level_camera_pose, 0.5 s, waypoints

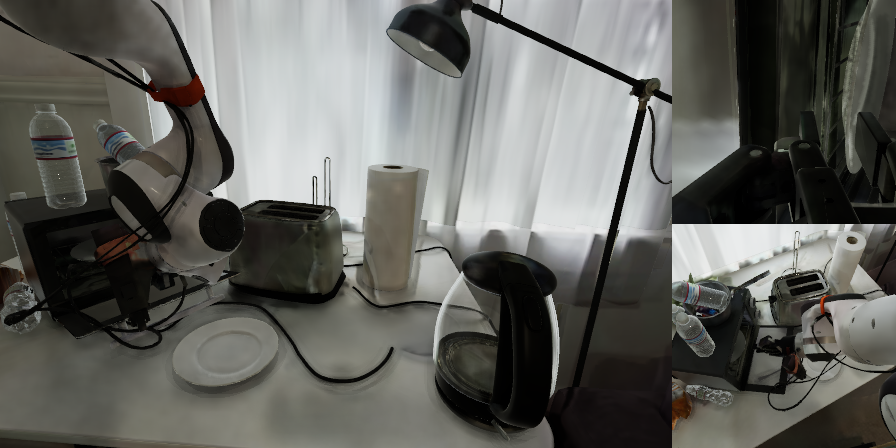R -381 297 618, -69 43 58, -33 -90 28, 26. Camera 403, 1 33 95, 100 -2 0
R405574404431543558467410528026

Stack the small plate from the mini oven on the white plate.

R393574414431543558468410528026
